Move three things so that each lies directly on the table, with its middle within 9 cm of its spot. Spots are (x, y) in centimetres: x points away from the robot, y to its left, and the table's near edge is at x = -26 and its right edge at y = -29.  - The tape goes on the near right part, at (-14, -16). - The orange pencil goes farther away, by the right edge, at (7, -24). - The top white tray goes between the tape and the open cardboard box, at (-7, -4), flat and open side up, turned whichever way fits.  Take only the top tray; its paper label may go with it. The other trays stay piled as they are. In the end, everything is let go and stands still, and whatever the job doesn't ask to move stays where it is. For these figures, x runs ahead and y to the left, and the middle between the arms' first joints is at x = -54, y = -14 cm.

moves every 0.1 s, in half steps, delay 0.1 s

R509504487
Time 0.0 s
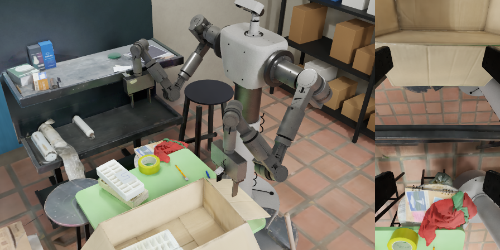C534 R433796728502600500582498557094e479775720 L536779541501600500447500585094e583759541

R512504475
R531514444500504500491
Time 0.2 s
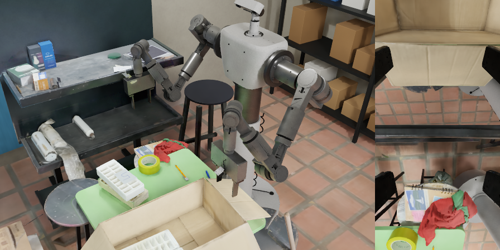C534 R434797725502600500582498557094e482776718 L536779541501600500447500585094e583759541

R546522417500504500491e584494446
R560528396499502502488e601496447
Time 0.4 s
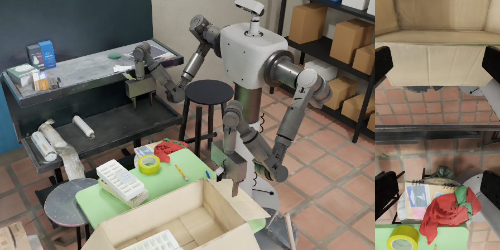C534 R439799717502600500583498555087e490775714 L536779541501600500447500585094e583759541

R567530386499504502490
R571532384500502500487
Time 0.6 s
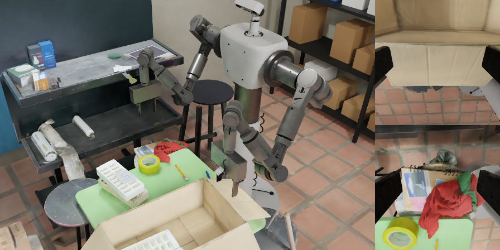C534 R446803705501600500584499554078e501775709 L536779541501600500447500585094e583759541

R571532384500502500490e562516501
R566532388500504500487e530528520
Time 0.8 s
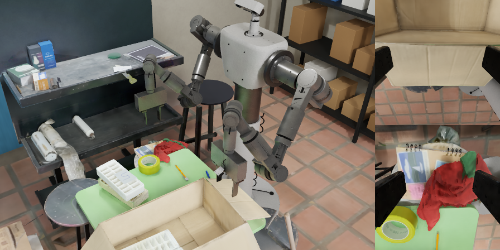C534 R455806690501600499585500553070e509776708 L536779541501600500447500585094e583759541

R565532389500502500490
R566532388500502500488
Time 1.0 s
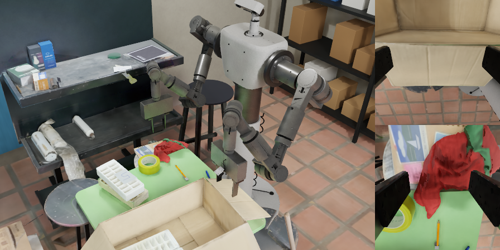C534 R462810679501600500586499551061e512778709 L536779541501600500447500585094e583759541

R562532390501504503490e498508506
R563532388501502503487e486504503
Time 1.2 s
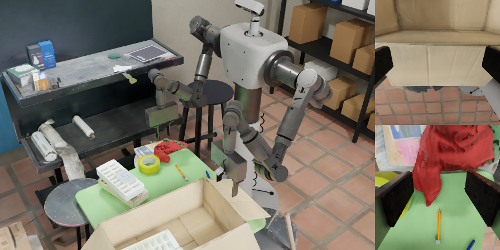C534 R471814666501600499586499550052e514779709 L536779541501600500447500585094e583759541

R563532388502502501490
R555540397500502500490
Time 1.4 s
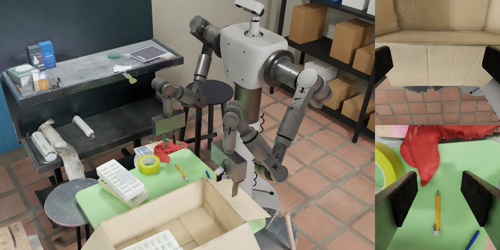C534 R477818655501600500587499549044e513779709 L536779541501600500447500585094e583759541

R551548402499502502492e467486488
R538560425501502503495e471492493
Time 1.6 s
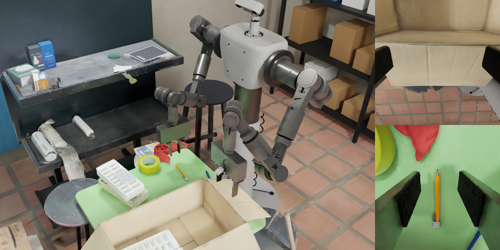C534 R485823643501600499587499549037e511778708 L536779541501600500447500585094e583759541

R525568445
R513552466
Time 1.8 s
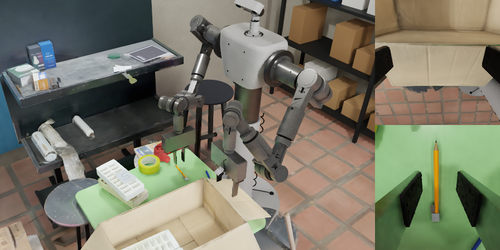C534 R488831638500600500587500549035e510777707 L536779541501600500447500585094e583759541

R505534482
R497516493e479500503
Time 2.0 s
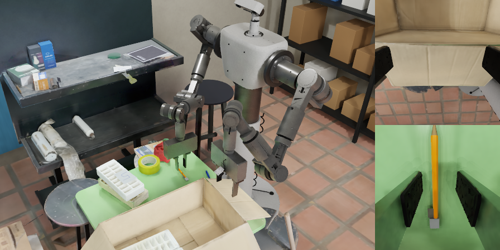C534 R489835636500600500587500549035e509777707 L536779541501600500447500585094e583759541

R491502499e479500503
R489498502
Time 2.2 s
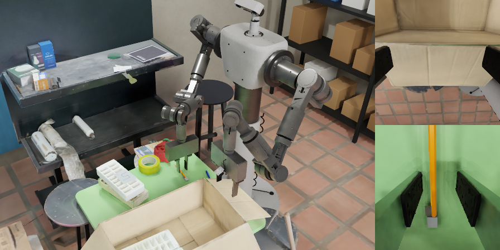C534 R491836634501600499587500550035e508777707 L536779541501600500447500585094e583759541

R492498502
R492498502
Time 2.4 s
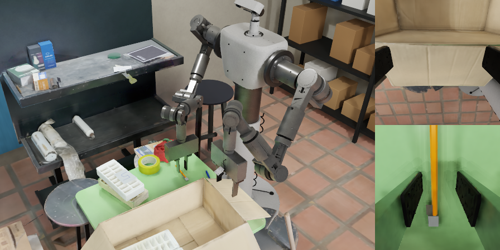C534 R490836634501600499587500549035e508777707 L536779541501600500447500585094e583759541

R490498501
R494498501
hold
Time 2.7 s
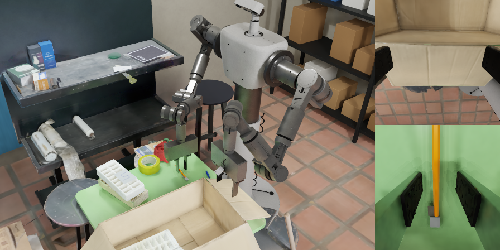C534 R490835634500600499587500549035e508777707 L536779541501600500447500585094e583759541

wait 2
R498502499500500500495
R498504499500500500495
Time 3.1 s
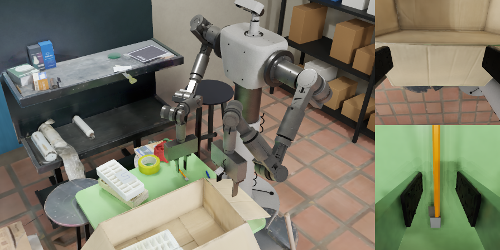C534 R489835635500600500587500549032e508777707 L536779541501600500447500585094e583759541

R498504499500500500494
R500504500501500498495e472500505
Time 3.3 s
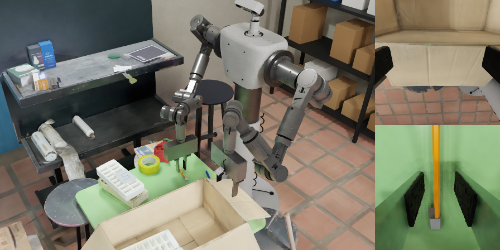C534 R489836635500600500587500549028e506777707 L536779541501600500447500585094e583759541

R498504499e466500508
R493504500
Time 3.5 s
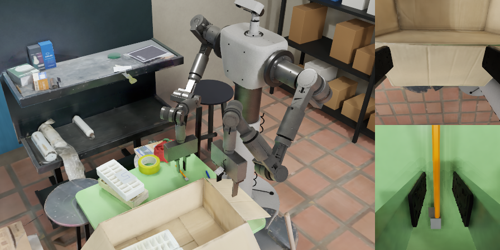C534 R489836634501600500587499549027e504777707 L536779541501600500447500585094e583759541

R498506499
R498504499
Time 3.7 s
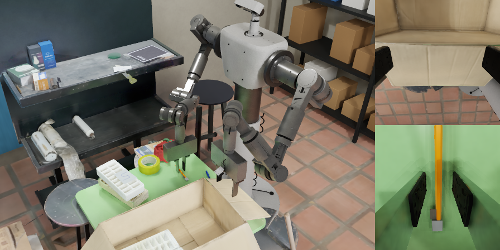C534 R489837635501600500587499549027e503777708 L536779541501600500447500585094e583759541

R498504499500500500495e478502507
R500504500500500500495e474502509
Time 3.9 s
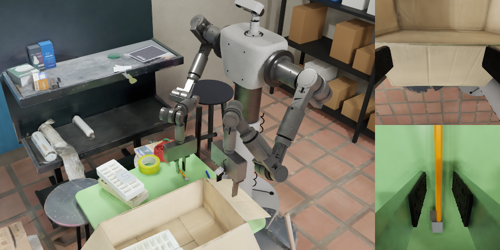C534 R489837634501600500587499549024e502777708 L536779541501600500447500585094e583759541

R497504501
R500506500
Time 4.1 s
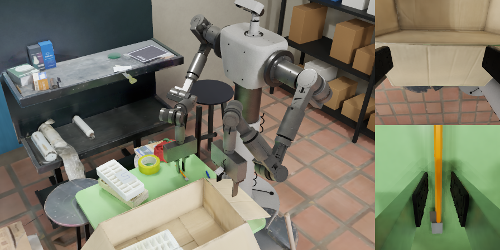C534 R489838635501600500587499549023e500777708 L536779541501600500447500585094e583759541

R500506500
R500506500e481502507
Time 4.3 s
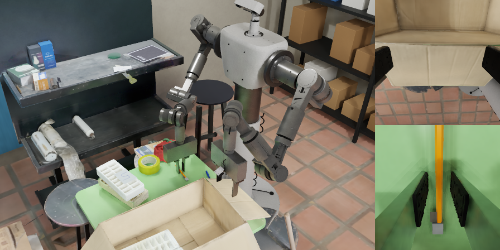C534 R489838634501600500587499549023e499777709 L536779541501600500447500585094e583759541

R500504500e476500508
R497504501
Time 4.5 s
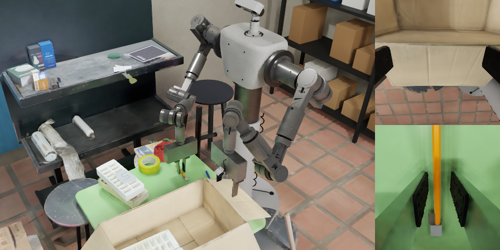C534 R489839635501600500587499549023e498777709 L536779541501600500447500585094e583759541

R498506499
R500506500
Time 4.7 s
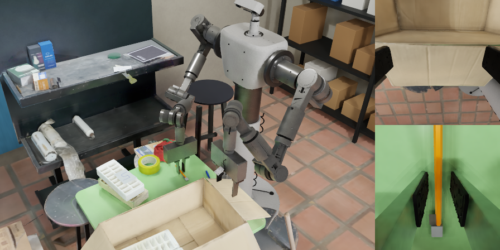C534 R489839634501600500587499549022e497777709 L536779541501600500447500585094e583759541

R500500500
R500500500
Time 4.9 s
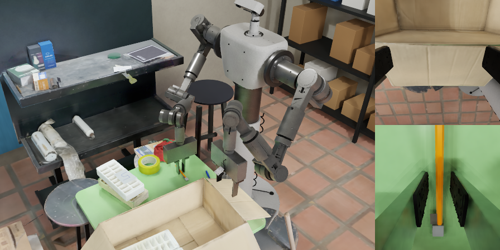C534 R489839634501600500587499549022e497777709 L536779541501600500447500585094e583759541

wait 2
R500500500500500500495
R500500500500500500495
R500500500500500500490
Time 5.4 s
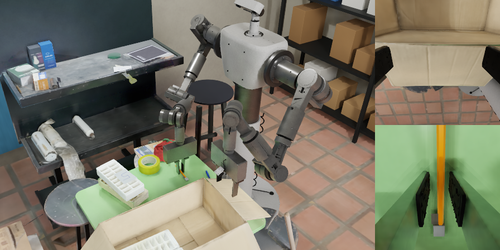C534 R488839634500600500587500549018e497777709 L536779541501600500447500585094e583759541

R500500500500500500491
R502500501500500500493
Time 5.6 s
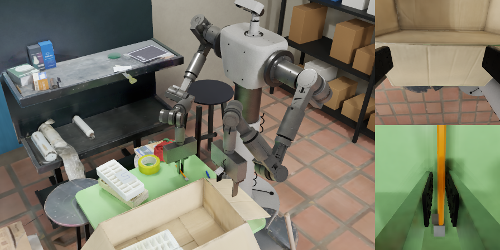C534 R488839634501600500587500549011e497777709 L536779541501600500447500585094e583759541

R500500500500500500495
R500500500500500500495
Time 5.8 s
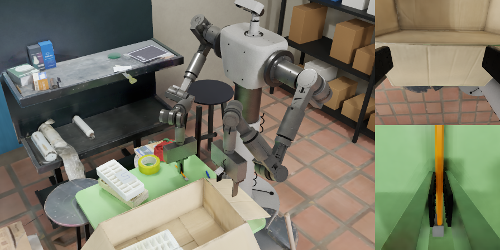C534 R489839634501600500587499549006e497777709 L536779541501600500447500585094e583759541

R500500500500500500495
R500486500500500500495
